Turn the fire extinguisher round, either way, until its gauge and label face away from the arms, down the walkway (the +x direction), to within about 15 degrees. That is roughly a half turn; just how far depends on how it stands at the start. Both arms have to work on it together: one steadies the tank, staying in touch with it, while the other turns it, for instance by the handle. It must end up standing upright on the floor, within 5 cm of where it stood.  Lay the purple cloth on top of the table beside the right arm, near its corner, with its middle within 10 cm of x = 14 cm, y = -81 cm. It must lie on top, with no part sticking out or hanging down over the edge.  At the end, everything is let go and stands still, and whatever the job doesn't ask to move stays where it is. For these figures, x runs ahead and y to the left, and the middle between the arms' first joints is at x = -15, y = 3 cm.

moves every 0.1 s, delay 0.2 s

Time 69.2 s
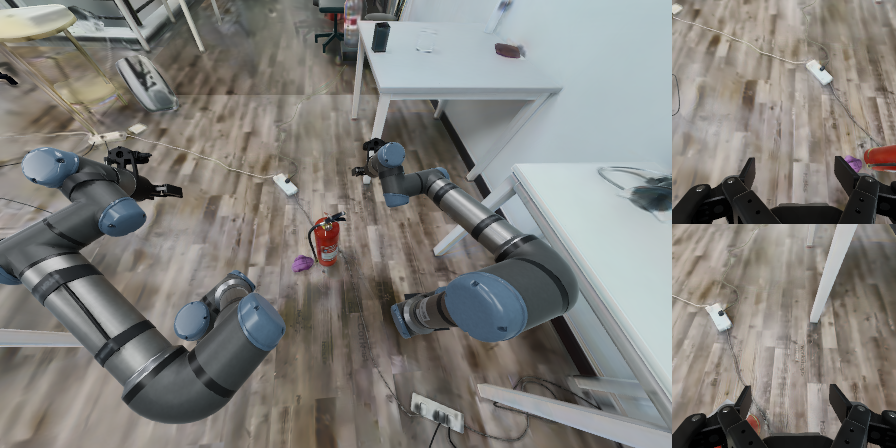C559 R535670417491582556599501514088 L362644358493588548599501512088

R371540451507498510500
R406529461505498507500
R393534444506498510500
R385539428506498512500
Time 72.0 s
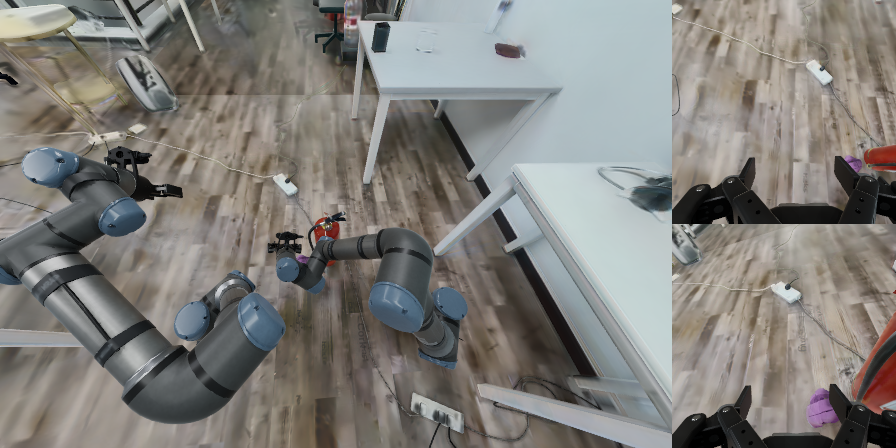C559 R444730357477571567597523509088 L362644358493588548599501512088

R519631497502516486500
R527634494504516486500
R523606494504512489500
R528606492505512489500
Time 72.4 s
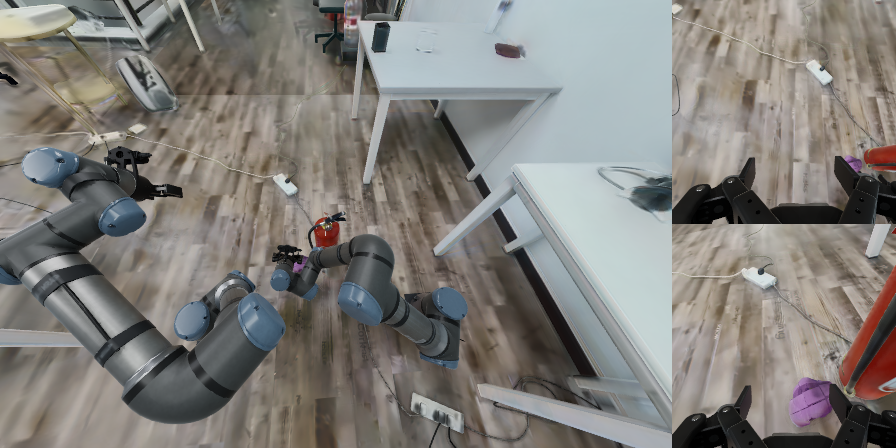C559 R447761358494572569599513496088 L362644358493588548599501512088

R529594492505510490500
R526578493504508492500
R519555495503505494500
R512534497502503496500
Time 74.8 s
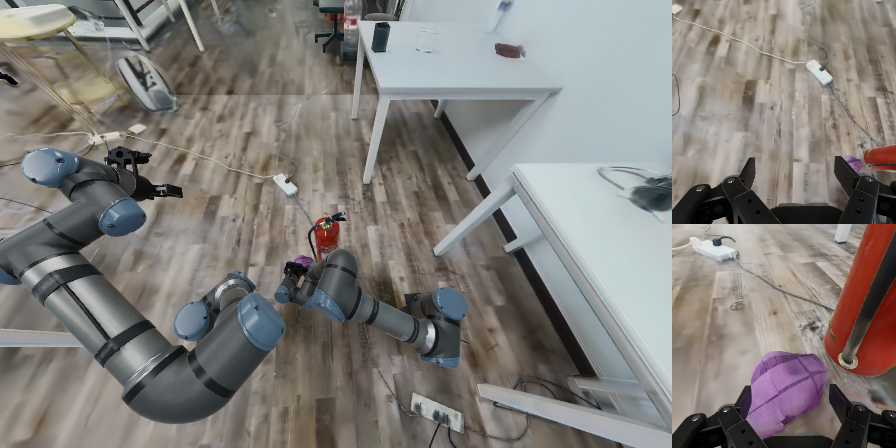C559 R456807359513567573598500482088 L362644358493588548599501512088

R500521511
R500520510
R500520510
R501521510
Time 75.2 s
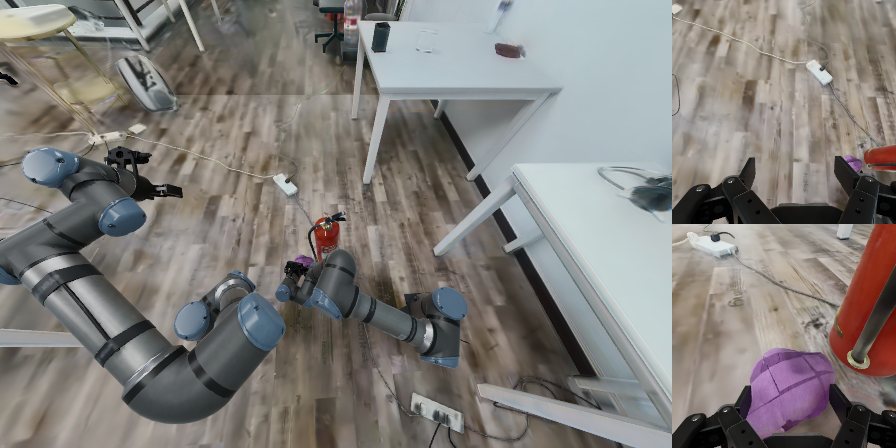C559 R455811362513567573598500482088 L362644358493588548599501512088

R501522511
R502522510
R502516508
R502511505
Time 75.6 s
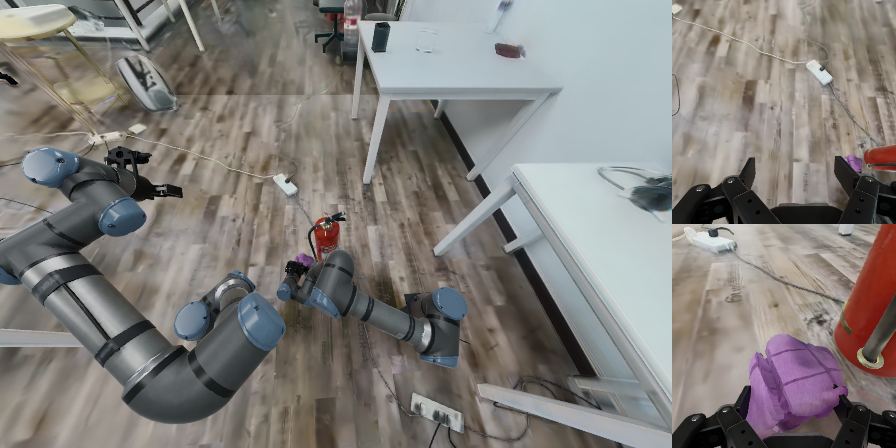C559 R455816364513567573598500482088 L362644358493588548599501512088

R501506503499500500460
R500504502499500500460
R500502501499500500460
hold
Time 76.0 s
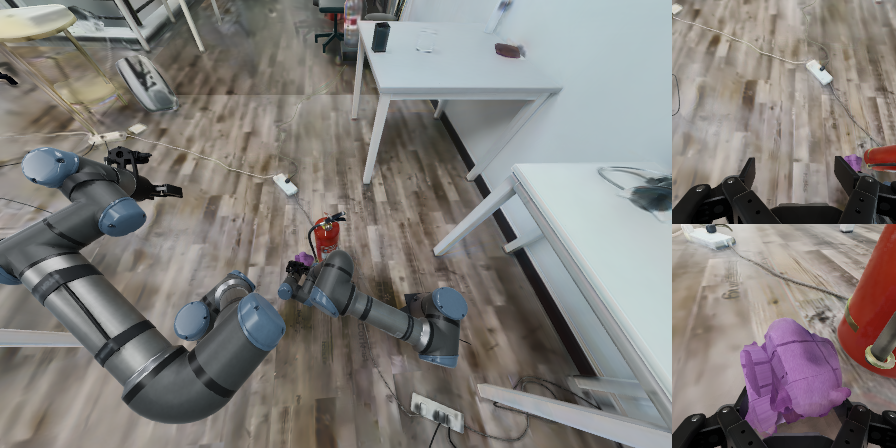C559 R456819366513567573598500482088 L362644358493588548599501512088

R501501500500500500460
R500500500500500500460
R500499500500500500460
R500499500500500500460
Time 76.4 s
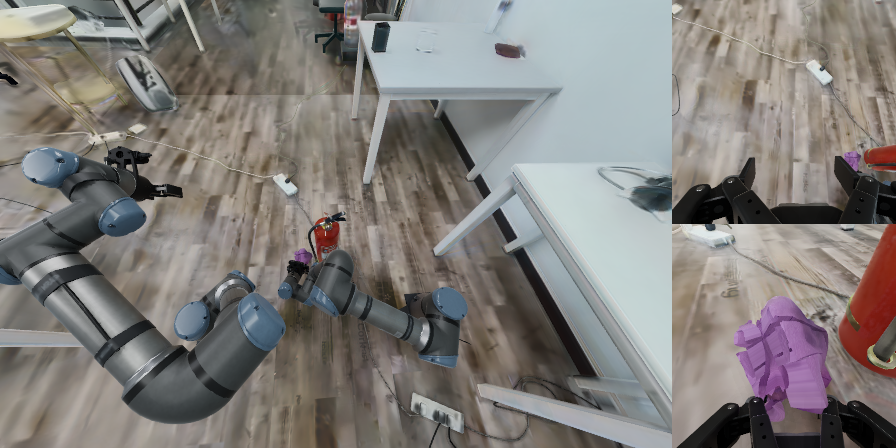C559 R456820366513568572598500482048 L362644358493588548599501512088

R500499500500500500460
R500499500500500500471
R500499500500500500480
R500499500500500500480
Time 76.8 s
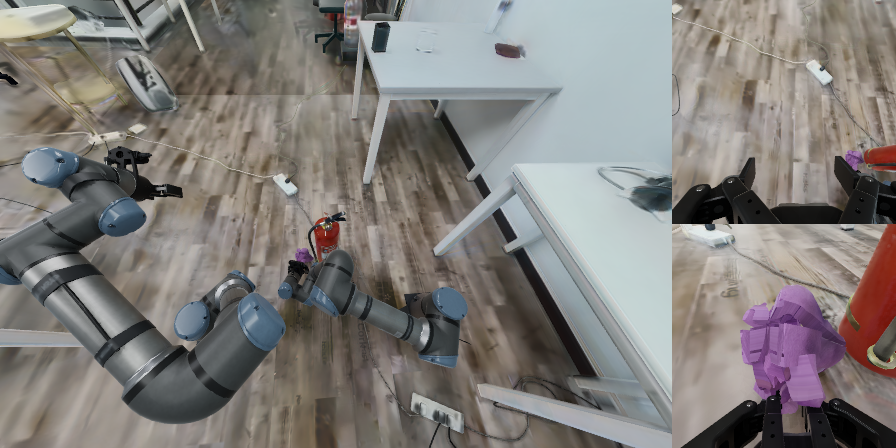C559 R456820366513568572598500482020 L362644358493588548599501512088

R499499500500500500480
hold
hold
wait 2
R499494498
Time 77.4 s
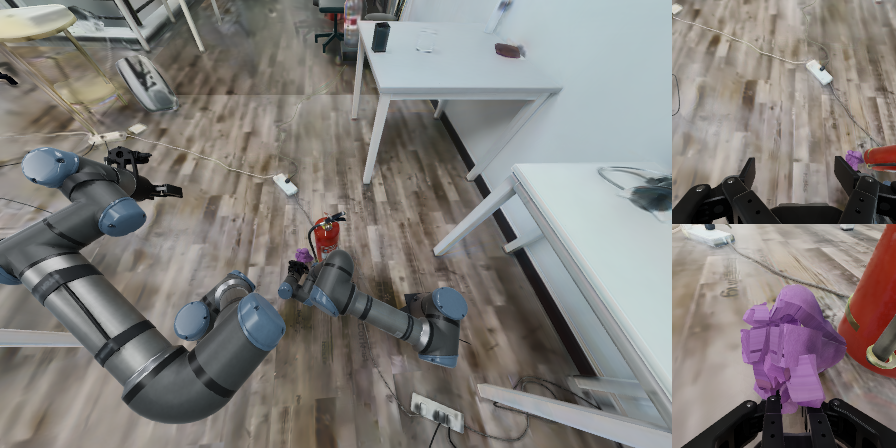C559 R456820366514568572598499482020 L362644358493588548599501512088

R499488496
R499483494
R499480492
R499479492
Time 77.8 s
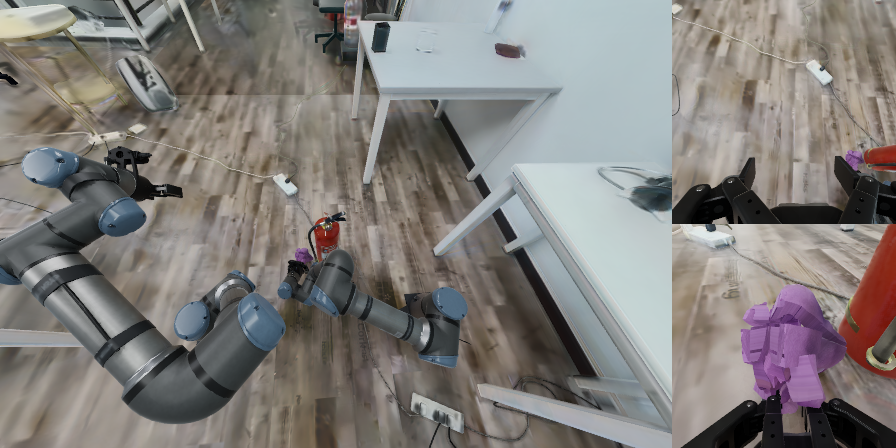C559 R455818366513568572598500482020 L362644358493588548599501512088

R499478491
R500478491
R500482492
R500482492
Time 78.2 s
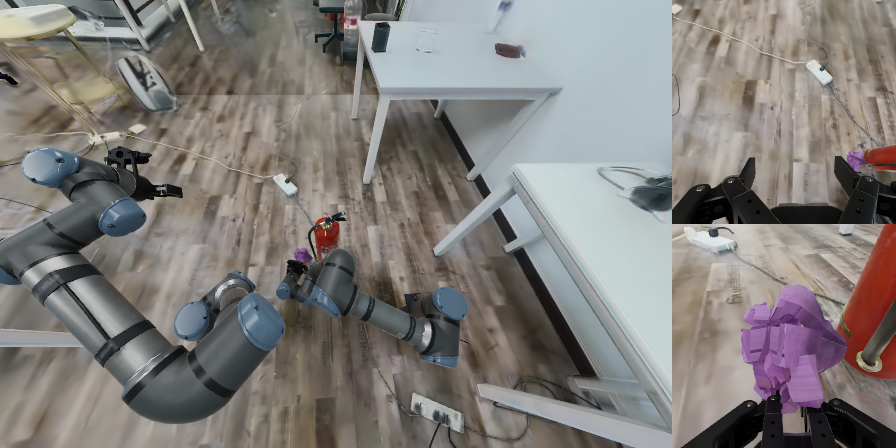C559 R455813364513568572598500482020 L362644358493588548599501512088

R500481492
R500480492
R500479492
R500478492
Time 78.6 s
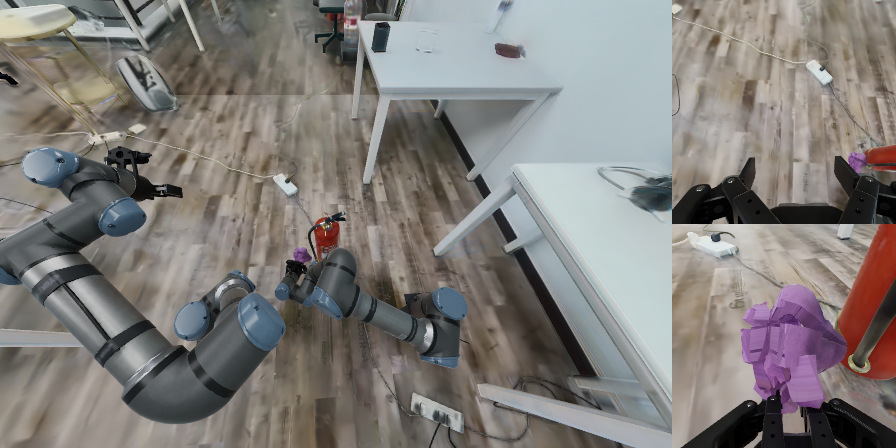C559 R455809362513568572598500482020 L362644358493588548599501512088

R499478491
R499477491
R500481492
R500487495
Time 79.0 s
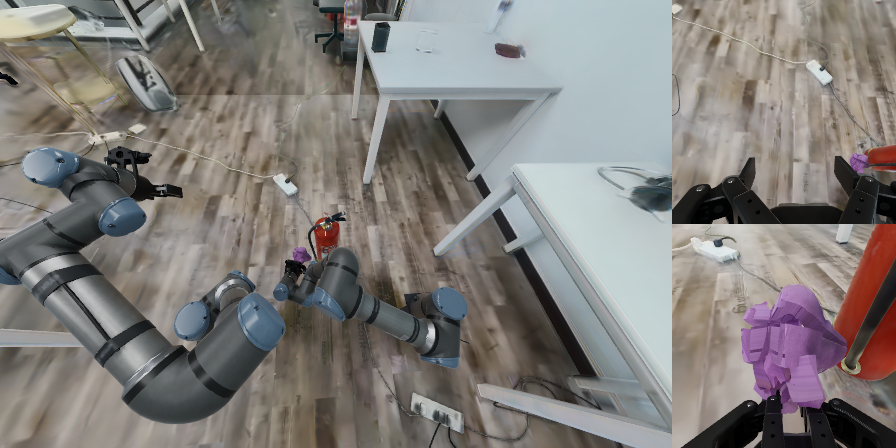C559 R454803360513568572598500482020 L362644358493588548599501512088

R501493497
R501497498
R501499499
hold
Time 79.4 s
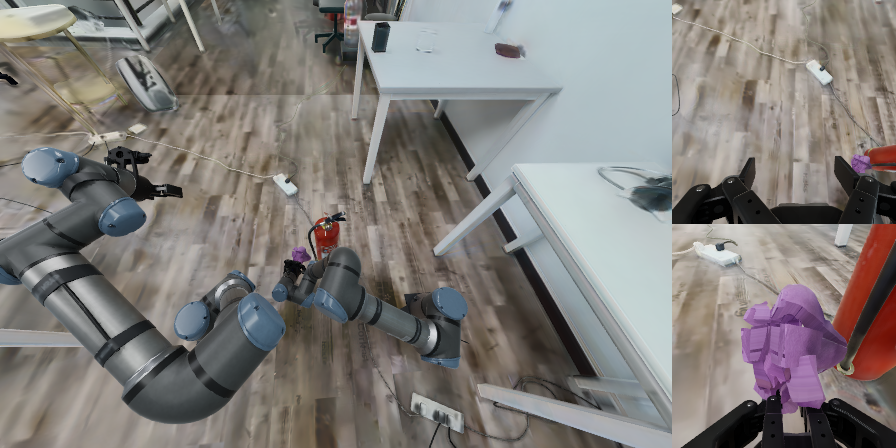C559 R454799359513568572598500482020 L362644358493588548599501512088

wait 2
R498493500500499501490
R491472502499497503490
R481441504497494506490
R473405506496490510490
R469370507495486514490
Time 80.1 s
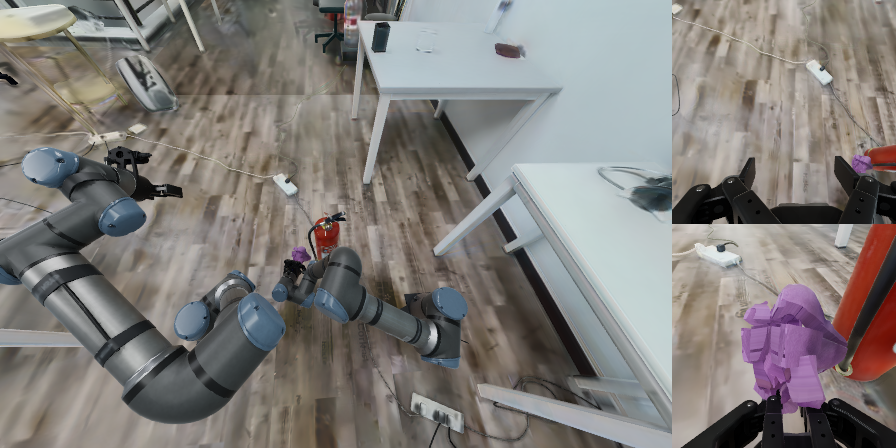C559 R454797359512568572599500483020 L362644358493588548599501512088

R475389505496488512490
R478370503496485514490
R484355499498483515490
R489382498499486512490
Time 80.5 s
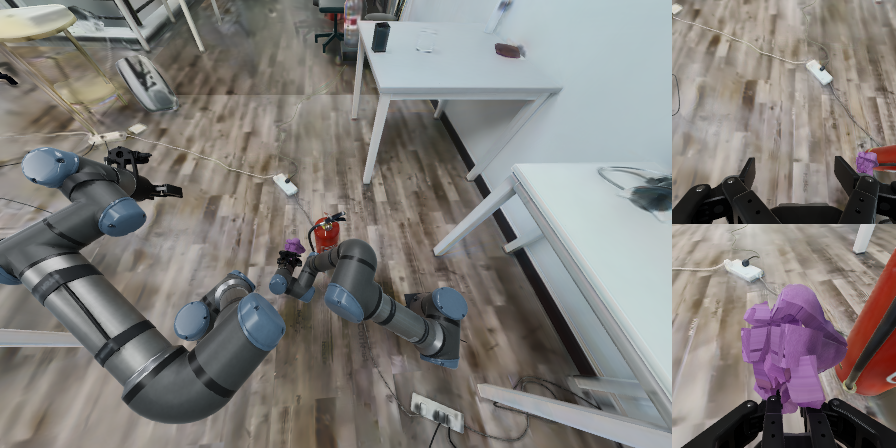C559 R447772360499571570599509492020 L362644358493588548599501512088

R494367494500483513490
R501364490502482514490
R503392491502485511490
R507392489503485511490
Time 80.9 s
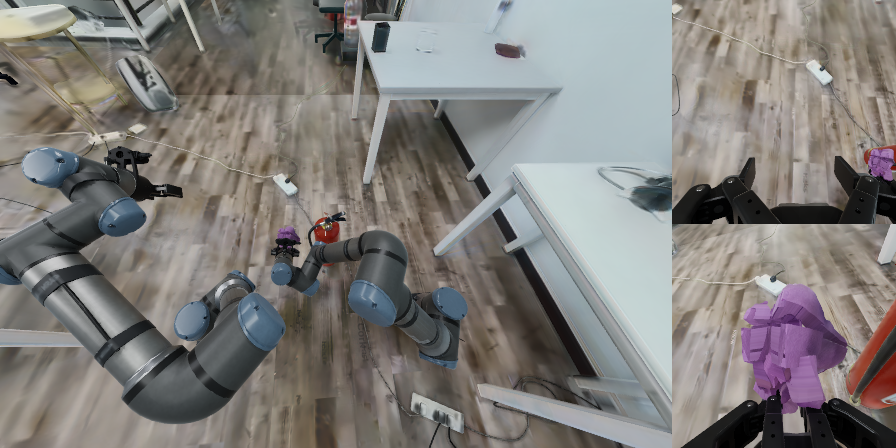C559 R444740359483572568598520504019 L362644358493588548599501512088

R510404488504486510490
R510421489503489508490
R508444492503492506490
R505466495502495504490
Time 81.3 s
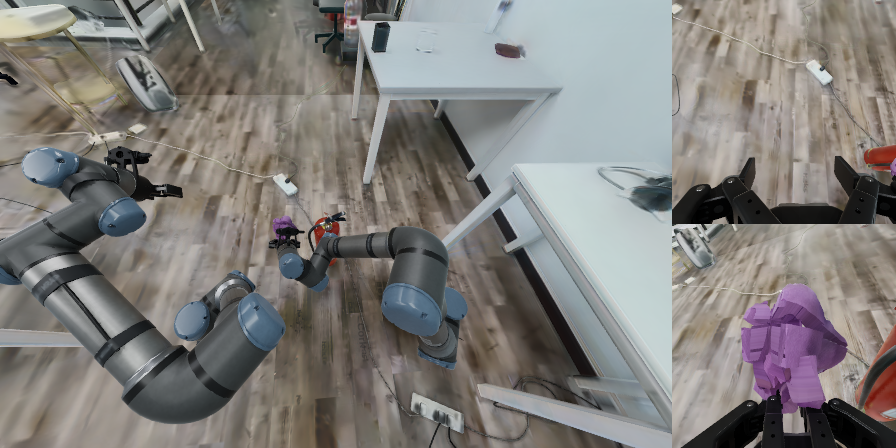C559 R445714357467568566594528517019 L362644358493588548599501512088

R502483498501497502490
R501492499
R500496500
hold
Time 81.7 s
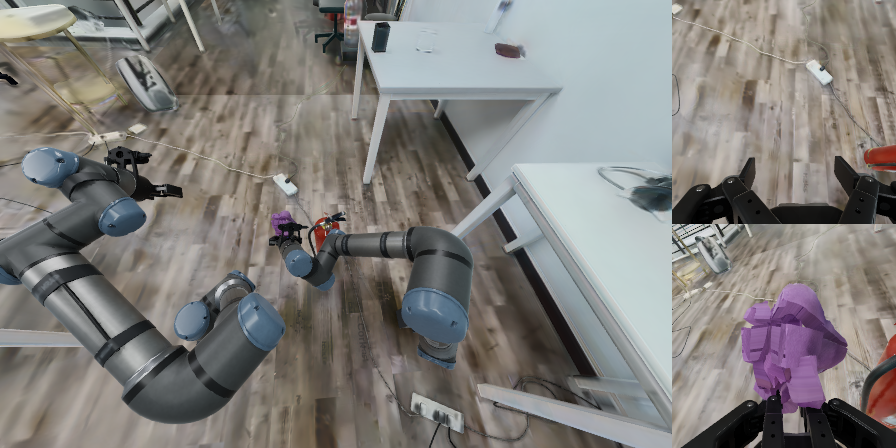C559 R447703355461565565592532523019 L362644358493588548599501512088

hold
hold
R504496508500502500490
R517483528500505500490
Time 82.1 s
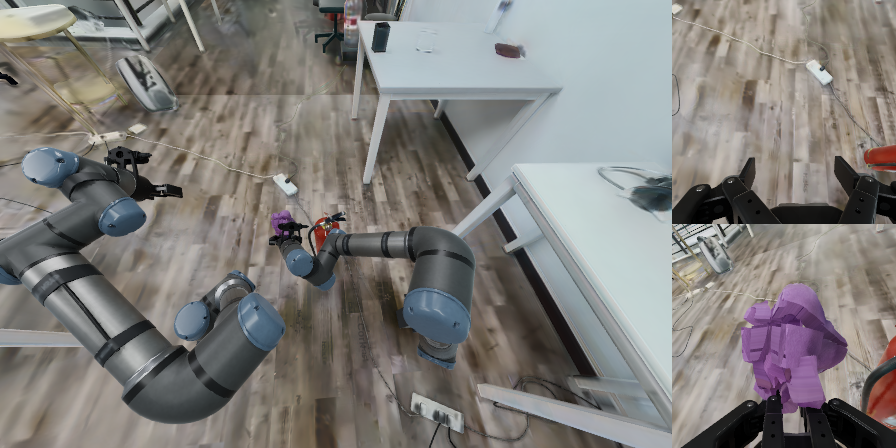C559 R447702355461565565592532523019 L362644358493588548599501512088

R539463558500511499490
R569439591500518498490
R562445580500515498490
R591428598499520498490
R572445573499516498490
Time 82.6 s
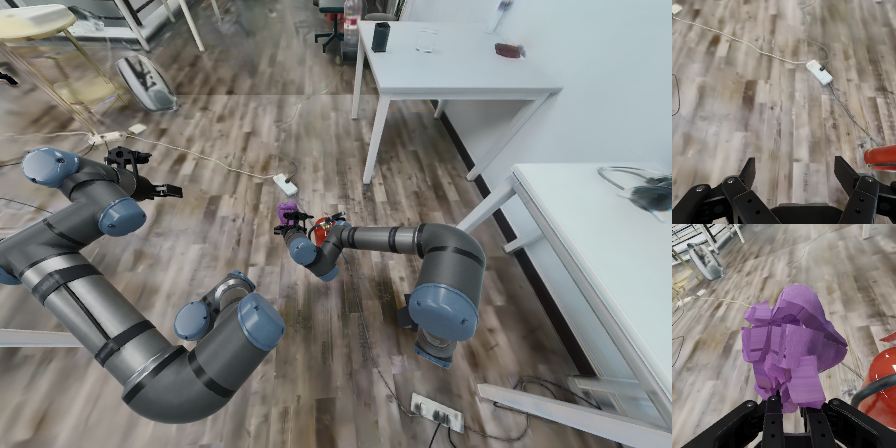C559 R454695367466565568594532516019 L362644358493588548599501512088

R607426588499521498490
R585442566499517498490
R625422577499523498490
R600440557499518498490
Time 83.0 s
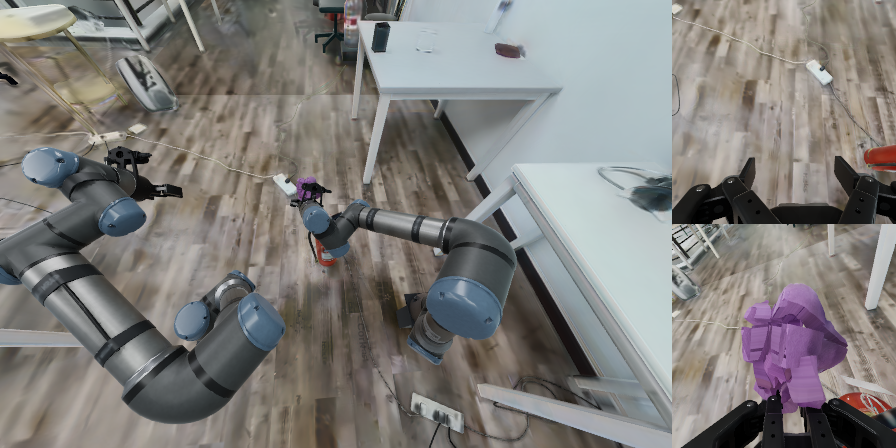C559 R474679388478566572595530502019 L362644358493588548599501512088

R640421561499525498490
R611439543499519498490
R649423539498525498490
R616441526499519498490
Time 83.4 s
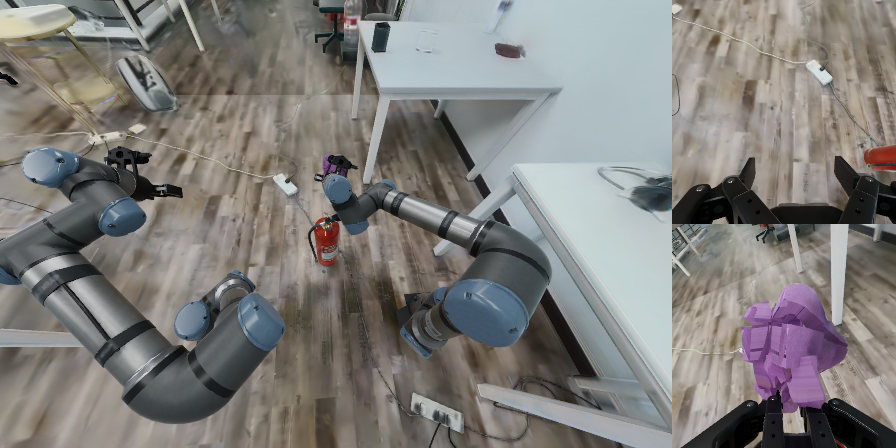C559 R501663405492567574595528485019 L362644358493588548599501512088

R650428516498525498490
R615446507498519498490
R641436493498524498490
R607452490498518499490
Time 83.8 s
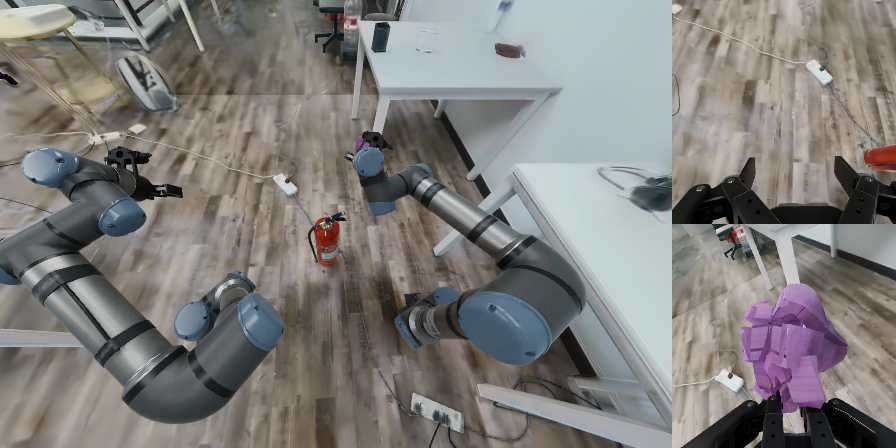C559 R533646413506568573591527467019 L362644358493588548599501512088

R626445475498522498490
R594459477498517499490
R605455464498520499490
R605456455498520499490
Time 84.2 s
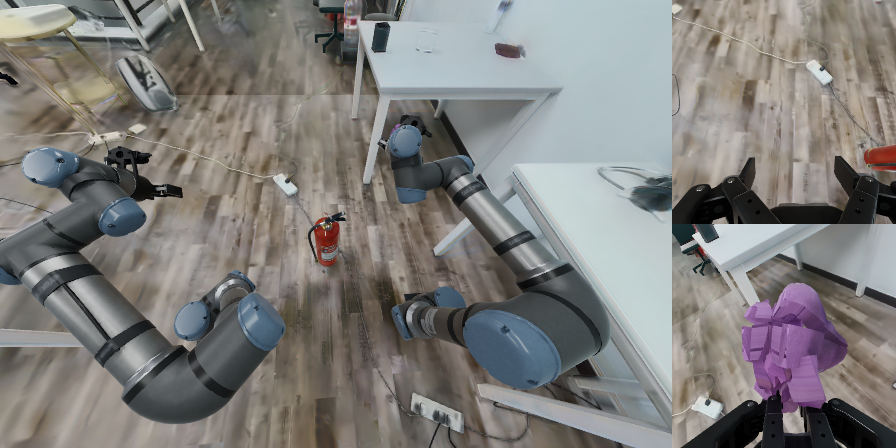C559 R562633412520569570584525452019 L362644358493588548599501512088

R599458450498520499490
R579467455498516499490
R553478467499511499490
R530487479499507500490
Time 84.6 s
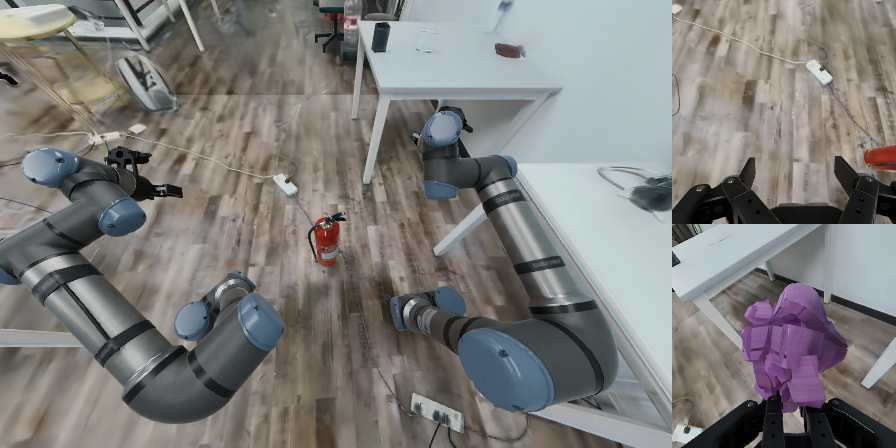C559 R587622403531569565575523438019 L362644358493588548599501512088

R515494489500504500490
R507497495
R503499498
R502500499
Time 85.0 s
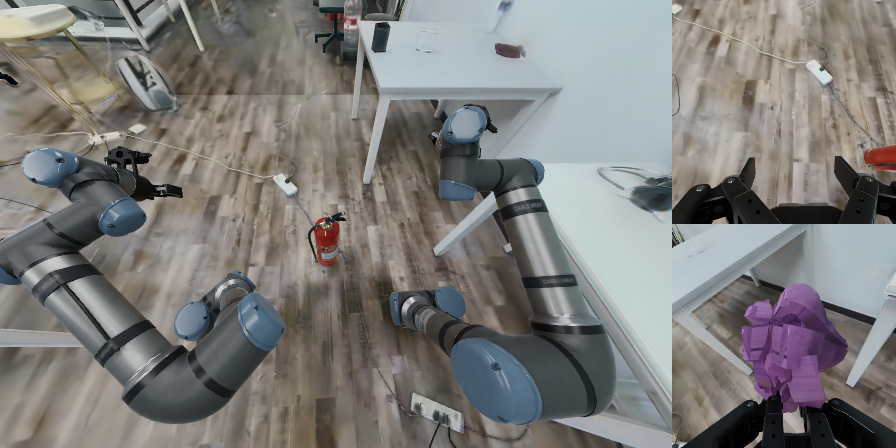C559 R597618397536570562571523433019 L362644358493588548599501512088

hold
hold
hold
R503500501
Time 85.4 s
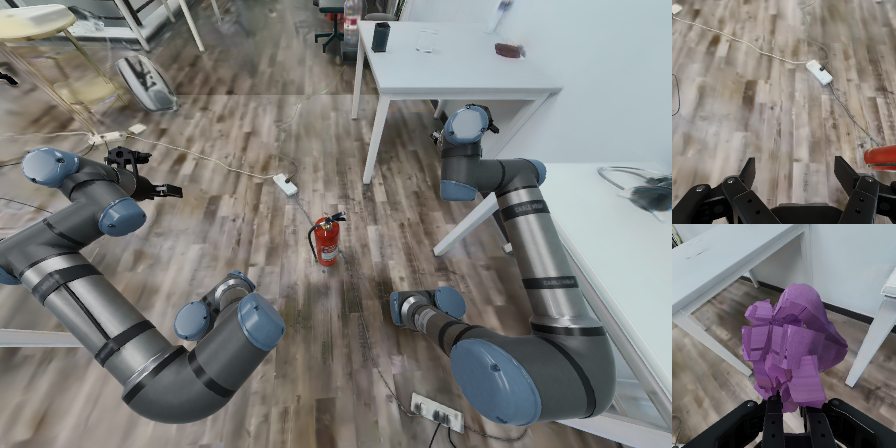C559 R598618397537570562570523432019 L362644358493588548599501512088

R514500503498502499490
R531499504497504499490
R552498505495507498490
R573497504493510498490
R593496501492513498490
R611495495490516498490
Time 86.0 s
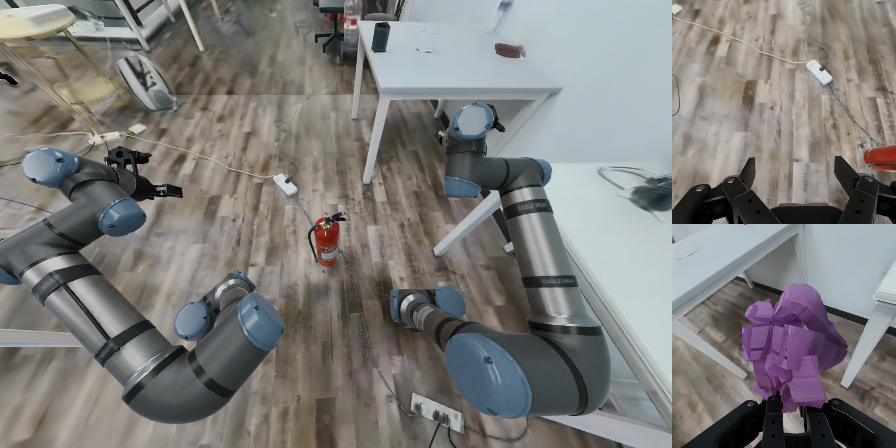C559 R605618397540571559568521429019 L362644358493588548599501512088

R624494486489518499490
R633493475489519500490
R604494477491515500490
R606494468492515501490
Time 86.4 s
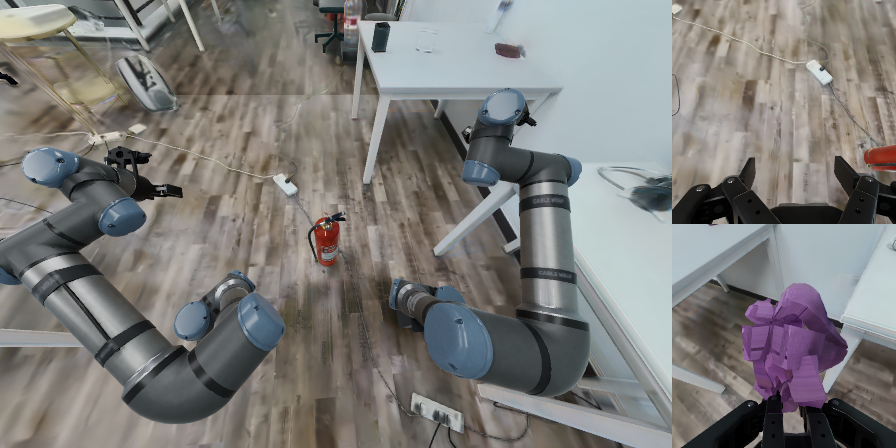C559 R630616397548574548558514420019 L362644358493588548599501512088

R606494458492515502490
R612493447492516502490
R614493437492517503490
R608492431492517503490
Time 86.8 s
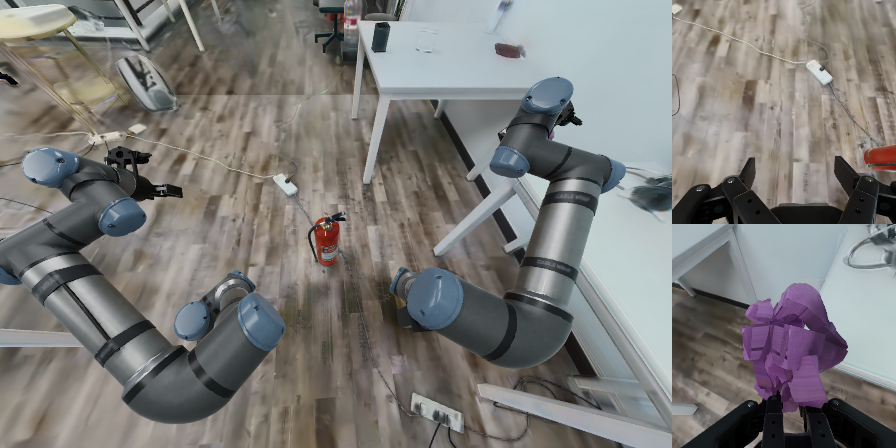C559 R657615390553577535547508412019 L362644358493588548599501512088

R597493430493516503490
R582493434494514503490
R564494443496511503490
R546496457497508502490
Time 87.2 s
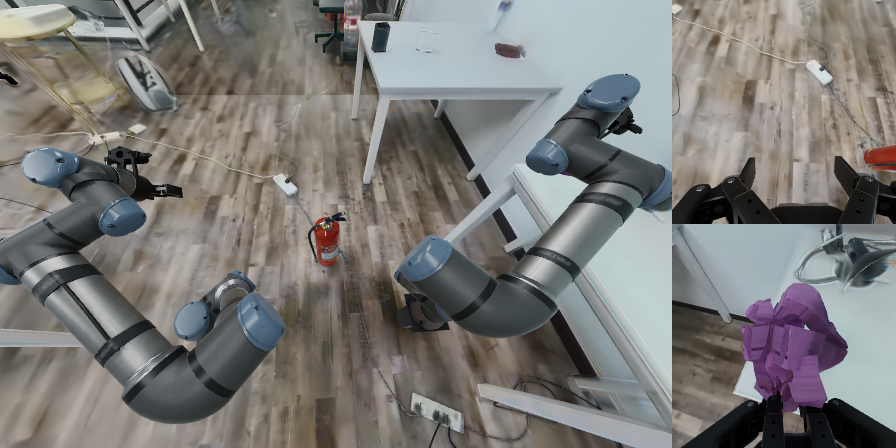C559 R684613375555580522534502406019 L362644358493588548599501512088

R529497472498505502490
R516498484499503501490
R508499492
R504499497
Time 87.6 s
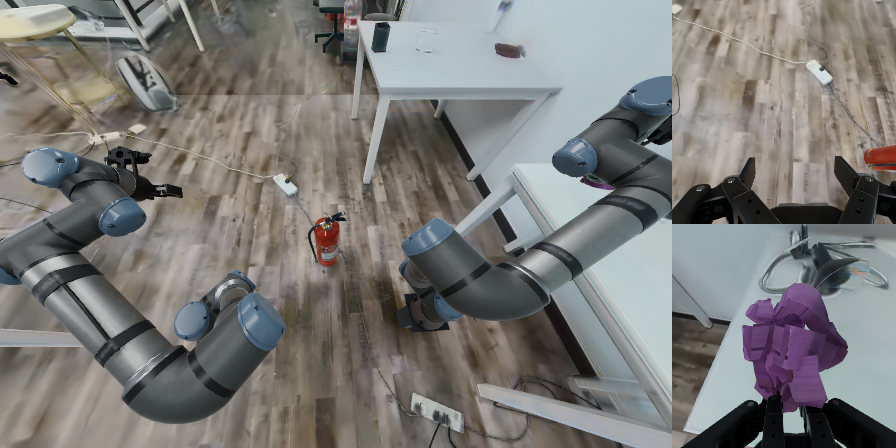C559 R696612363555582515526500403019 L362644358493588548599501512088

R502500499
hold
hold
hold
